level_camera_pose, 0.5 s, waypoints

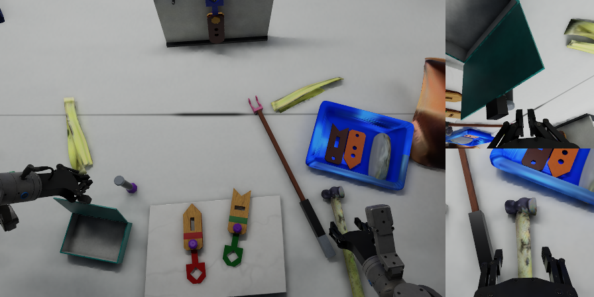R 292 807 54, -10 77 64, 99 0 15, 56. L -336 711 148, 35 90 26, -61 1 79, 7. Camera 864, -2 95 30, 100 2 0
R573702263490577564599500515056 L416678287535590526439501579007

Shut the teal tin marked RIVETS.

R573702263490576564599500515057 L413676264535590526439501579006
